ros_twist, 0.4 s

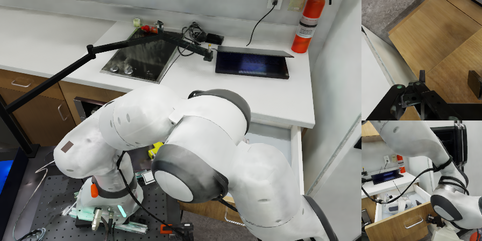R 481 -154 -22, 11 75 -65, -61 57 55, 61. Camera 168 -452 875, 5 70 -72, 100 -7 0

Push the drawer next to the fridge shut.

twist: {linear: {x: 0.001, y: -0.001, z: 0.001}, angular: {x: -0.01, y: 0.00, z: -0.01}}
gripper: {position: 0.061}
